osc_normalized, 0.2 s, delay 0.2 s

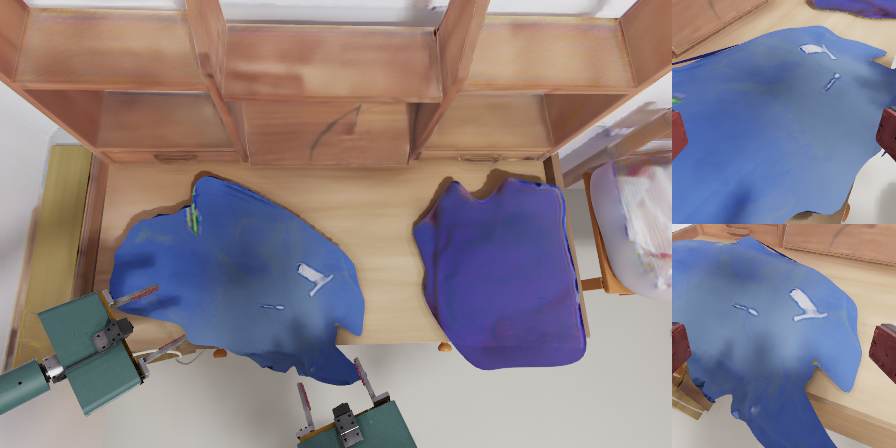R 579 69 137, 85 28 -44, 32 -95 -1, 86. L 693 330 140, 42 -76 -50, -87 -48 0, 86. Base. Camera 666 77 788, 24 -5 -97, -7 -100 3

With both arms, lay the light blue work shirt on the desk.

[0.000, 0.000, 0.000, 0.000, 0.000, 0.000, -1.00, 0.000, 0.000, 0.000, 0.000, 0.000, 0.000, -1.00, 0.063, -0.004, 0.006]
